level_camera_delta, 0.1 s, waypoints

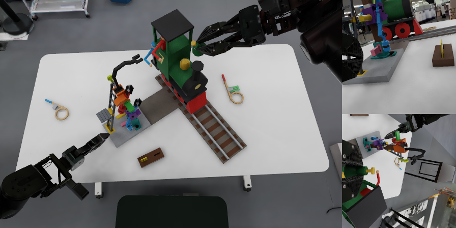R 77 499 418, -86 51 3, -9 -20 98, 16. L -253 795 249, 62 37 70, -40 91 -12, 0. Camera 856, -1 92 39, 100 1 0

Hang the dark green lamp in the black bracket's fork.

R482502494496503509484 L500500501500500500500
